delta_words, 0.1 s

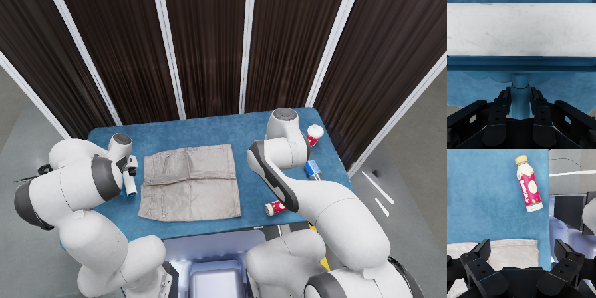R 182 891 493, 0 100 -4, 4 -4 -100, 85. L -528 1089 534, -42 89 -17, 39 1 -92, 26. Camera 1181, 0 83 56, 100 0 0

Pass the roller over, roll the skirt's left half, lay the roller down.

R right 0 tipaway 0 open 1 L left 36 down 18 away 10 cw 11 tipright 2 close 25
